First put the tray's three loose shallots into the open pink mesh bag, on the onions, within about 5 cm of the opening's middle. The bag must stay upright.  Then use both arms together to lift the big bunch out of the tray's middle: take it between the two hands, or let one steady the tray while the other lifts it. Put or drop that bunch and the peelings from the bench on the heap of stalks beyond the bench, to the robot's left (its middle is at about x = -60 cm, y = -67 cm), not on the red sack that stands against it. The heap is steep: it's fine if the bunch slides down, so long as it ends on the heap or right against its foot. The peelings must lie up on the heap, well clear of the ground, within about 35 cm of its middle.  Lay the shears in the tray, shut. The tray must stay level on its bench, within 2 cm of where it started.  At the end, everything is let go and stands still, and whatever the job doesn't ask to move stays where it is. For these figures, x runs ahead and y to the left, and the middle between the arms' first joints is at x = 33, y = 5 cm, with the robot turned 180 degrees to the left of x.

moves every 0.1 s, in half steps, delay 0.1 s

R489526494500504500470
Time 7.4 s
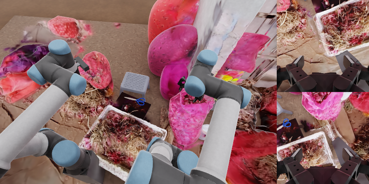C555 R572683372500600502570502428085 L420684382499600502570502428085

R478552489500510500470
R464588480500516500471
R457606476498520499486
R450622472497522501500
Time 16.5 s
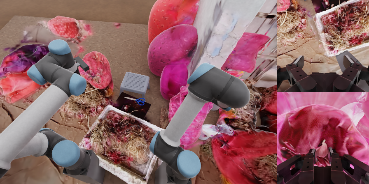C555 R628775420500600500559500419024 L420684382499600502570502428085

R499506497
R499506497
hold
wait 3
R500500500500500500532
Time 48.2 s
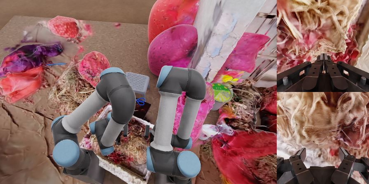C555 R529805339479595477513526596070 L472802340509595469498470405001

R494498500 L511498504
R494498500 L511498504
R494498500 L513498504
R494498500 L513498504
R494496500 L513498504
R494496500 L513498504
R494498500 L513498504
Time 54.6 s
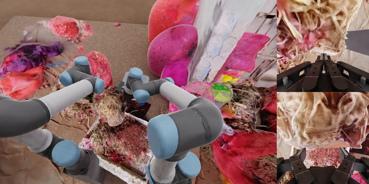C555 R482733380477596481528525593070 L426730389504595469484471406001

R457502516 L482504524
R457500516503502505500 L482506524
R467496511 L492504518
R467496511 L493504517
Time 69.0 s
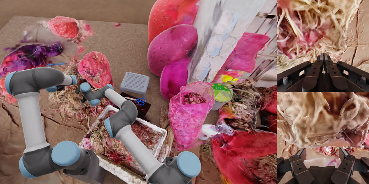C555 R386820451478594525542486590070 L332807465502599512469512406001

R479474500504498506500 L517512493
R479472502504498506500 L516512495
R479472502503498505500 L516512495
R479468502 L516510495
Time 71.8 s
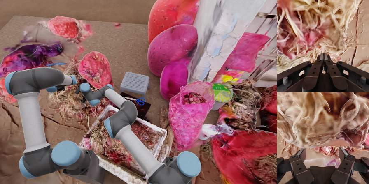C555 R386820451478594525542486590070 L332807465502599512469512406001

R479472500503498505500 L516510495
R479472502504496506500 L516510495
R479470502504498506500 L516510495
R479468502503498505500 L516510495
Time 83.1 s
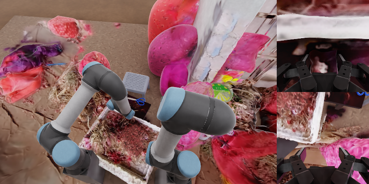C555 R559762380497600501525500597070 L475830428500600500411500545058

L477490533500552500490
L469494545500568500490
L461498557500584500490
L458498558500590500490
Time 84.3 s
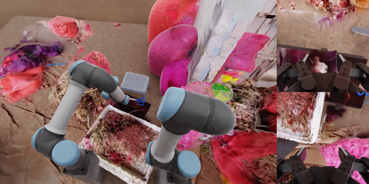C555 R559762380497600501525500597070 L455828456500600500538500593058

L491506508498514499490
L495504503
hold
L499504497
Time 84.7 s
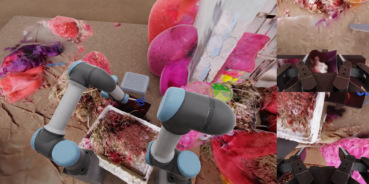C555 R559762380497600501525500597070 L454829457500600500543500590058

L499504497
hold
hold
hold
L500500500502500501518
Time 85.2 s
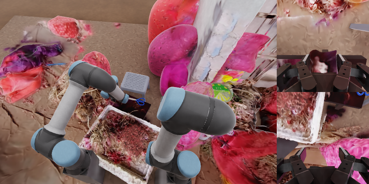C555 R559762380497600501525500597070 L454829457500600500543500590058

L500500500502500501518
L489500503502500501518
L479500506500500500509
L481504507
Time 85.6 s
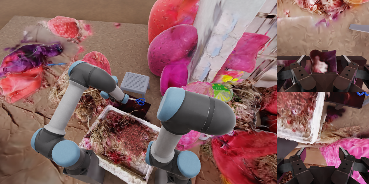C555 R559762380497600501525500597070 L453829457500600500543500590076

L492508504
L500512500
L502514501
L502508501
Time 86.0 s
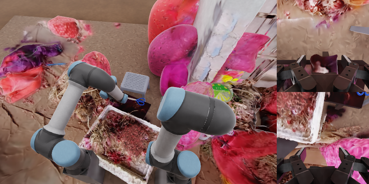C555 R559762380497600501525500597070 L451831457500600500543500590076

hold
hold
hold
hold
L501498503500500500460
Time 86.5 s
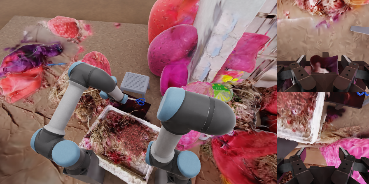C555 R559762380497600501525500597070 L451831457500600500543500590076

L502498501500500500460
L502498501500500500460
L500498500500500500460
L499498502500500500460
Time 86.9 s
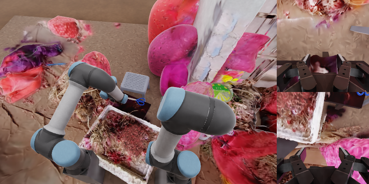C555 R559762380497600501525500597070 L451831457500600500543500590057

L499498502500500500460
L501498503500500500460
hold
L499476502
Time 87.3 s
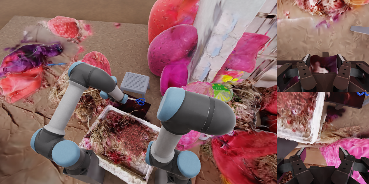C555 R559762380497600501525500597070 L451831457500600500543500590057

L497452501502498501490
L489424501505484497490
L480412502508472496490
L453402508513452494490
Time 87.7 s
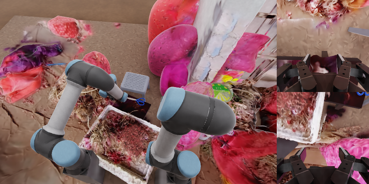C555 R559762380497600501525500597070 L450822458500600502538498592057

L432398514517442493490
L397420522520440492490
L376444527517446493490
L358470530515448492490
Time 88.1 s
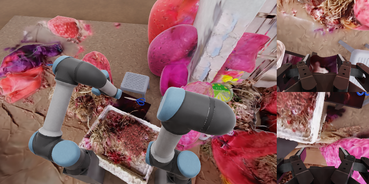C555 R559762380497600501525500597070 L437806461503599513505487599057

L356478532515446492490
L356482532517446493490
L356482532514448494490
L357488532514446494490
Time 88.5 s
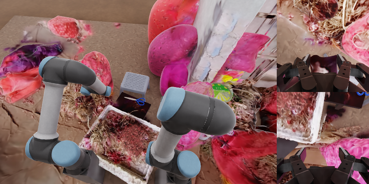C555 R559762380497600501525500597070 L411801467501597524471478593057

L359494535515446492490
L360504545517444493490
L361510552515444492490
L367522562515444492490
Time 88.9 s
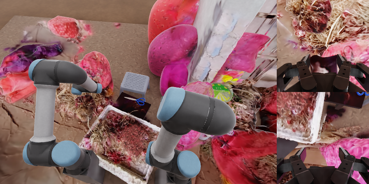C555 R559762380497600501525500597070 L385799475496594534440471575057

L372528566515444492490
L379540575515446492490
L385544579515446492490
L390552582515448492490
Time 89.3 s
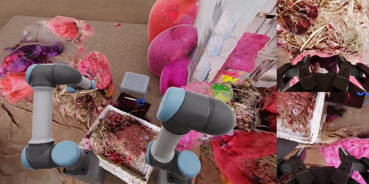C555 R559762380497600501525500597070 L363803489488591540417468546057

L390554580513448494490
L405562575511454493490
L416566566510458495490
L441576553508476496490
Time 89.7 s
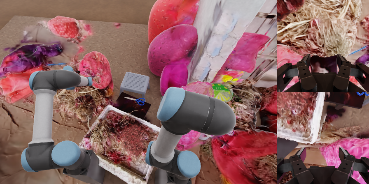C555 R559762380497600501525500597070 L343813506478587544406470512056

L455582542503490499490
L471582533
L477578526
L483566520
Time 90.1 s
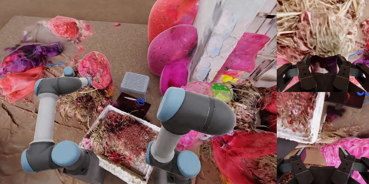C555 R559762380497600501525500597070 L337824513476586544405470508056

L487558515
L490538505
L494524498
L498512493
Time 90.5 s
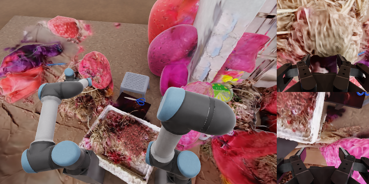C555 R559762380497600501525500597070 L335831517476586544405470508056

L498510493
L498510493
L497510495
L499506496
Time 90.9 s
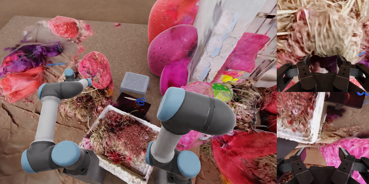C555 R559762380497600501525500597070 L335832516476587544405470508056

L499504497
hold
hold
hold
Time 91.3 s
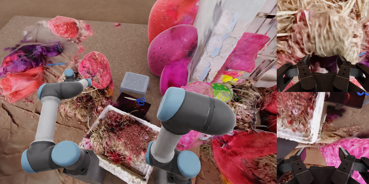C555 R559762380497600501525500597070 L334832516476587544405470508056

hold
L500502500
L500504500
L499506502
L499506502
L499504502
L499504502
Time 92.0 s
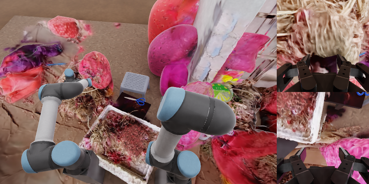C555 R559762380497600501525500597070 L334833516476587544405470508056

L499506502
L497508501
L497508501
L497506501
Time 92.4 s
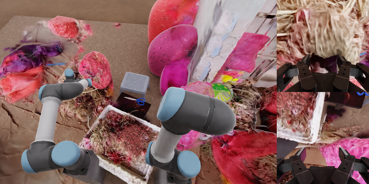C555 R559762380497600501525500597070 L334834517476587544405470508056

L500506500
L500506500
L499506502
L499506504
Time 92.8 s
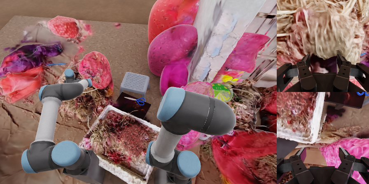C555 R559762380497600501525500597070 L334834517476587544405470508056

L499506502
L500506500
L500506500
L499506502
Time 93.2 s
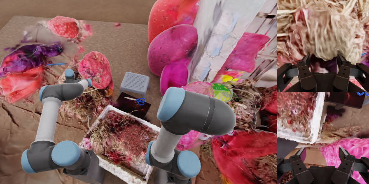C555 R559762380497600501525500597070 L334835517476587544405470508056

L499506504
L497506501
L497506501
L500500500
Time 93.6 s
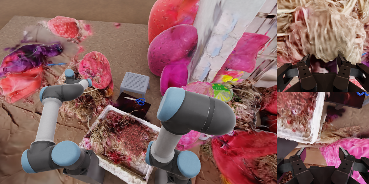C555 R559762380497600501525500597070 L334836518476587544405470508056

hold
L501498498
hold
hold
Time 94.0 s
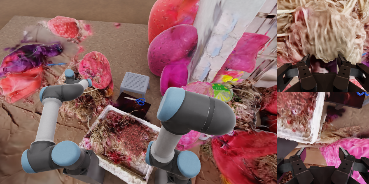C555 R559762380497600501525500597070 L334836518476587543405470508057

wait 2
R482506524501500498480 L501496503500500500528
R461514549501500498480 L502496501500500500528
R436524582499500497481 L500496500500500500528
R423530597498500499495 L500496500500500500522
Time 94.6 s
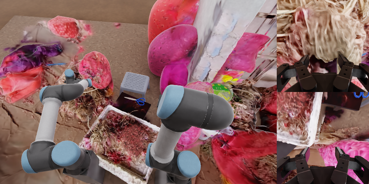C555 R555763386498600501525499597052 L334836518476587543405470508070

R412534611 L501494503500500500509
R410534612 L501494503
R407536613 L506480494
R408536611 L509466484
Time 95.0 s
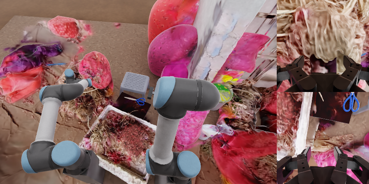C555 R539769406499600501525499597050 L334835517476587543405470508085

R408538611499500497500 L515442473
R408536611 L517430468
R408538611 L517422459
R408538611 L516422457
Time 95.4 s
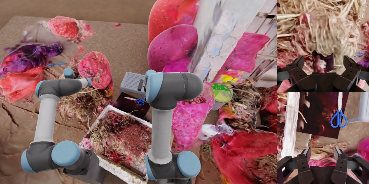C555 R523775428499600501525499597050 L336825512476587543405470508085

R410546610498502499500 L513412441
R411554606 L510400428
R430576582 L507390412
R444594562 L504386409
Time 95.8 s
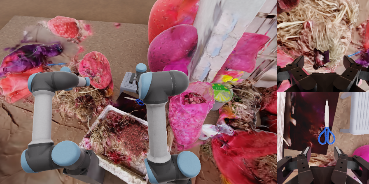C555 R507783448500600501527499596050 L338809500476587543405470508085

R469590530 L503394413
R483576513 L500402420
R494542498 L501426439
R496522499 L498444453
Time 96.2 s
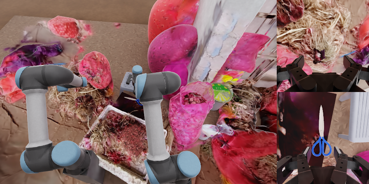C555 R502796455500600501527500596050 L339791484476587543405470508085

R497504497 L499472477
R497504497 L497488489
R497504497
R497504497
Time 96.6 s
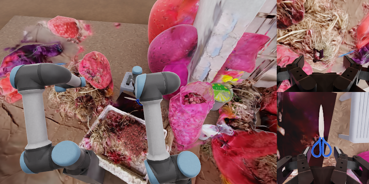C555 R502798455500600500526500596050 L339785480476587543405470508085

R499504497
hold
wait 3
R497532497499500497487
R495562496499498497487
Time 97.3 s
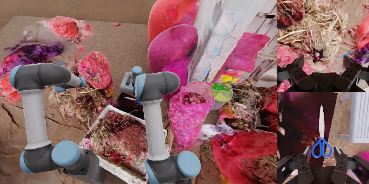C555 R501799454500600500526500596049 L339785480476587543405470508085

R495588496499498497488
R497590497
R498590499
R500584500
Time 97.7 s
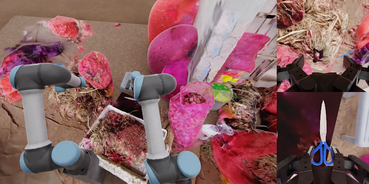C555 R501813454501600499526500597037 L338785480476587543405470508085

R499566502
R499550502
R499532504
R501522503
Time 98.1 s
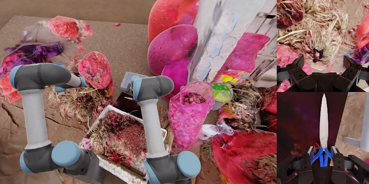C555 R501825453501600499526500597037 L338785480476587543405470508085

R501514503
R499514502
R499510504
R501504504
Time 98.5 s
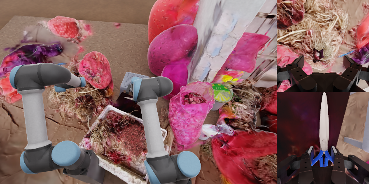C555 R500829453501600499525500597037 L338785480476587543405470508085

hold
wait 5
R502498501501502503500
hold
hold
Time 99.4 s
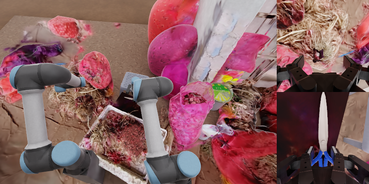C555 R501829454501600500526500597037 L338785480476587543405470508085

R499496502
R499496502
R499496502
R499496502
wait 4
R500500500500500500463
R500500500500500500463
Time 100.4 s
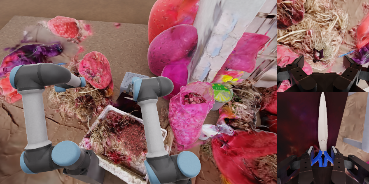C555 R501828454500600500526500597037 L338785480476587543405470508085

R500500500500500500464
R500500500500500500478
R500500500500500500478
R500500500500500500478
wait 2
R500468500
R500438500
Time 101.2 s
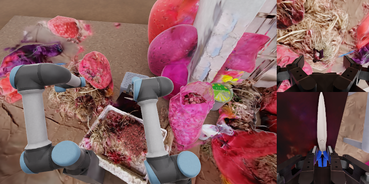C555 R501828454500600500526500597022 L338785480476587543405470508085

R500394500
R500376500
R500358500500490500490
R500356500500482500490
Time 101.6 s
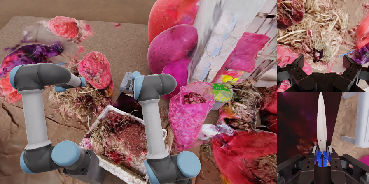C555 R501809454500600500526500597022 L338785480476587543405470508085

R511386457499460497490
R523420415499446497490
R534468374499440497490
R536492367500446500490
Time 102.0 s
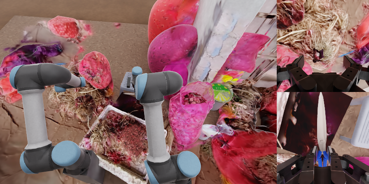C555 R504789441501600500495500600022 L338785480476587543405470508085

R539510359499450497490
R538510361499450497490
R538510361499450497490
R538510361501448498490
